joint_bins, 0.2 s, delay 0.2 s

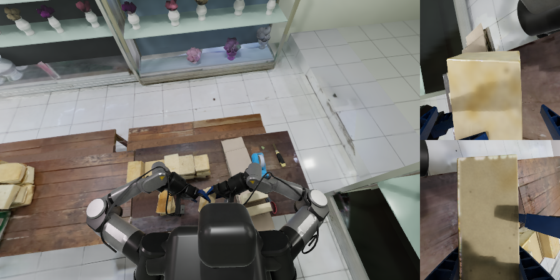R joints -51 -63 47 -124 73 -58 -26, 239 12 271, -23 73 -65, 18 69 70, 48. L joints -50 70 -41 -123 -60 -69 51, 216 55 289, -35 -64 -68, 10 70 -71, 101. Camera 74 8 1259, 45 0 -89, -2 -100 -1

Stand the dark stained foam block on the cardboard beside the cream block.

128 128 128 128 128 128 128 12 128 129 130 129 131 126 129 255
